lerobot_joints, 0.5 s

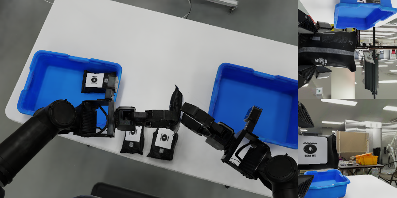R joints -8 -21 15 -70 -77 55 42, 384 -27 227, 35 94 0, 0 0 -100, 90. L joints -12 25 -30 -72 86 51 -39, 352 -24 226, 25 -97 0, 0 0 100, 60. Camera 152 -1 1013, 29 8 -95, 25 -97 0
{"right_j1.pos": -8.2, "right_j2.pos": -21.1, "right_j3.pos": 15.3, "right_j4.pos": -70.2, "right_j5.pos": -77.1, "right_j6.pos": 54.8, "right_j7.pos": 42.4, "right_grip.pos": 87, "left_j1.pos": -11.7, "left_j2.pos": 24.9, "left_j3.pos": -29.6, "left_j4.pos": -71.5, "left_j5.pos": 86.1, "left_j6.pos": 50.7, "left_j7.pos": -38.9, "left_grip.pos": 58}

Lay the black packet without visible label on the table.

{"right_j1.pos": -9.0, "right_j2.pos": -19.8, "right_j3.pos": 15.6, "right_j4.pos": -69.7, "right_j5.pos": -76.9, "right_j6.pos": 54.4, "right_j7.pos": 41.3, "right_grip.pos": 87, "left_j1.pos": -11.7, "left_j2.pos": 24.9, "left_j3.pos": -29.6, "left_j4.pos": -71.5, "left_j5.pos": 86.1, "left_j6.pos": 50.7, "left_j7.pos": -38.9, "left_grip.pos": 19}
